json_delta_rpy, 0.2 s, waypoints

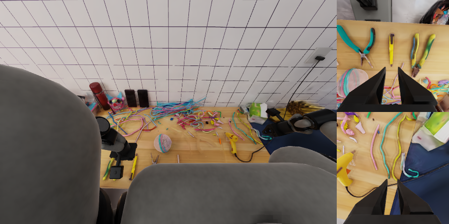R 413 -500 108, 37 9 -92, 24 -97 0, 23. L 271 255 100, 0 0 -100, 0 100 0, 29. Base. Camera 63 60 631, 70 0 -71, 0 -100 -1

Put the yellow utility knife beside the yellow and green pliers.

{"done": true}
